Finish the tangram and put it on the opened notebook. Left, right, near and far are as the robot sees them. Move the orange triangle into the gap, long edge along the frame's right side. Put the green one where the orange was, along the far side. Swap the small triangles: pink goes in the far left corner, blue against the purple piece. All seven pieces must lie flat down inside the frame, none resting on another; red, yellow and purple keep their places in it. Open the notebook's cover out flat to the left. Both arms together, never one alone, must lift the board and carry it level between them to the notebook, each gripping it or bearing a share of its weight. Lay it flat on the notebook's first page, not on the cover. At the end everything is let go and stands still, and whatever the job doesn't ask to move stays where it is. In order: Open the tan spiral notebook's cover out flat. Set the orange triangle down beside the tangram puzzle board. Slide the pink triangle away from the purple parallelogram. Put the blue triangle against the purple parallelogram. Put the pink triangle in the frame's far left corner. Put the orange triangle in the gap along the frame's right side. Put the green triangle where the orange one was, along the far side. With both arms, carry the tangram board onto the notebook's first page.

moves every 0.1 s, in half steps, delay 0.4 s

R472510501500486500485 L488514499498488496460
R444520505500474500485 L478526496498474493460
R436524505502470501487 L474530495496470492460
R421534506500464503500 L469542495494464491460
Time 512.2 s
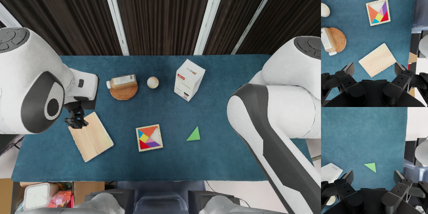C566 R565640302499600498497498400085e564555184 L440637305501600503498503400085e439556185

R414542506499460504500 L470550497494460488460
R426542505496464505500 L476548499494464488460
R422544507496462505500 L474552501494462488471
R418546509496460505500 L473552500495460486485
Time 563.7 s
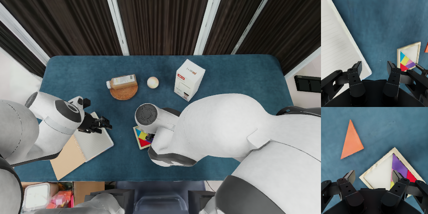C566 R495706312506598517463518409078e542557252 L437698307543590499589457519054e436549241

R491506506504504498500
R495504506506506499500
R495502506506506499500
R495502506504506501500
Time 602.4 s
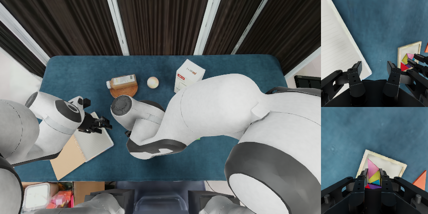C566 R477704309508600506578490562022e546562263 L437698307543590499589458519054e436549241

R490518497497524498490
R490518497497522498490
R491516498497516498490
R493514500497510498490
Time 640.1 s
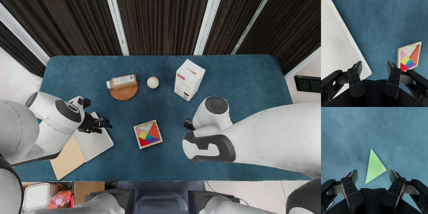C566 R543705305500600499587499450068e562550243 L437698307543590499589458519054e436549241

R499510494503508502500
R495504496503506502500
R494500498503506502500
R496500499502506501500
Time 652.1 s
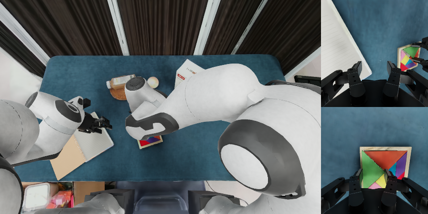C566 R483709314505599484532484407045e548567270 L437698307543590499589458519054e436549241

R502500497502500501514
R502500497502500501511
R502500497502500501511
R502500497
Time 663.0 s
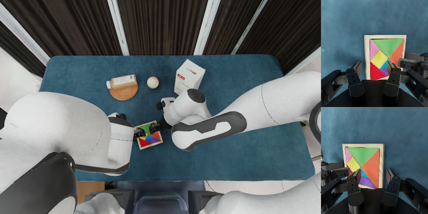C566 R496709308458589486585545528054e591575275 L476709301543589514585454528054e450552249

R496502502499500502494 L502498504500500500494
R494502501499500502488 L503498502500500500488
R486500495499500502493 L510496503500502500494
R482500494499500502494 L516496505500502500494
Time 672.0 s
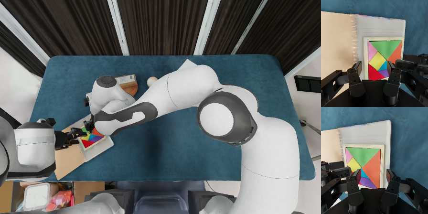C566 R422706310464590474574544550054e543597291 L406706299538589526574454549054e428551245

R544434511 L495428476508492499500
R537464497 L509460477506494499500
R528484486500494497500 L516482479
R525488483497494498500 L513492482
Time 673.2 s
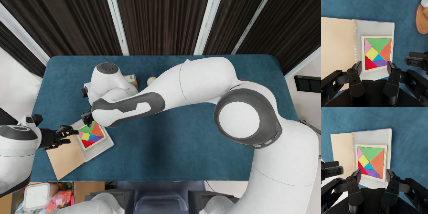C566 R426691313463589473573546551054e549589289 L404691297538589525573454550054e431547224

R496504502 L497506500
R496504502 L497504500
R496504502 L497504500
R496504502 L497504500
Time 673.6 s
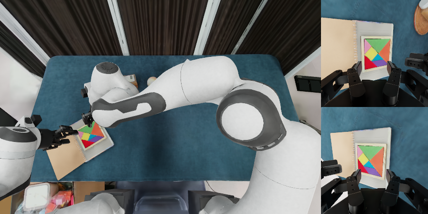C566 R427690312463589473573545551054e550587288 L403690297537589527573454550054e432547222

R496504502 L497504500
R496504502 L497504500
R496504502 L497504500
R496504502 L497504500
R495504504 L497504500
R495502504 L497504500
R495502504 L497504500
R495500504 L498502503
R495500504 L496500505
R496498502 L496498505
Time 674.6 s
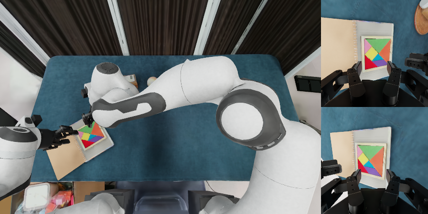C566 R427690312463589473573546551054e550588288 L404690296537589527573454550054e432547222

hold
hold
hold
hold
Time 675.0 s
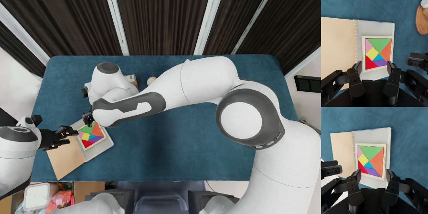C566 R426690313463589473573546550054e550588289 L403690296537589526573455551054e432547223

hold
hold
hold
hold
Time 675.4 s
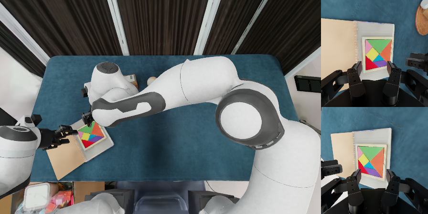C566 R426690313463589473573546551054e549588289 L403690297537589526573455551054e431547223

hold
hold
hold
hold
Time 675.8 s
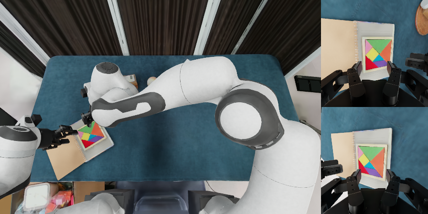C566 R426690312463589473573546551054e549588289 L403690297537589526573455551054e431547223

hold
hold
hold
hold
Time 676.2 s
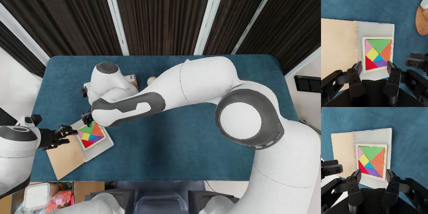C566 R426690313463589473573546551054e549588289 L403690297537589526573455551054e431547223

hold
hold
hold
hold
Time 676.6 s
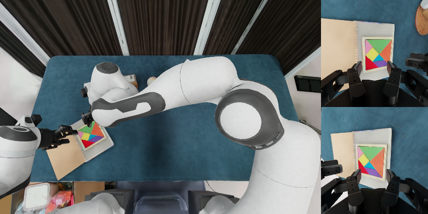C566 R426690313463589473573546551054e549588289 L403690297537589526573455551054e431547223

done
